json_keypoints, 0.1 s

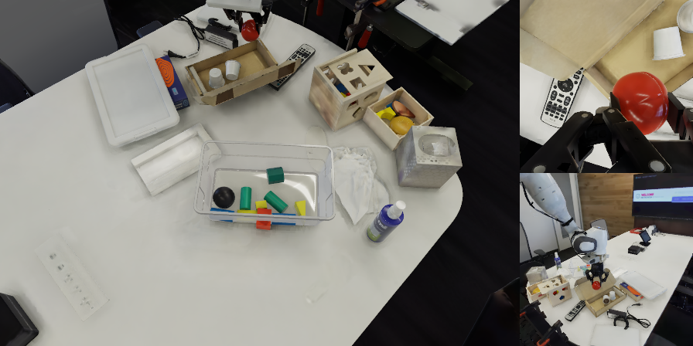R 511 -56 173, -8 8 -99, 52 -85 -11, 46. Camera 1058 588 941, -31 -34 -89, -74 67 0
{"arm": {"points": [520.2, -65.1, 292.2, 493.4, -28.2, 176.5, 527.7, -83.6, 169.4]}}

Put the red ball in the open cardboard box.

{"arm": {"points": [514.9, -75.4, 225.0, 497.5, -55.1, 107.2, 510.5, -77.1, 104.4]}}
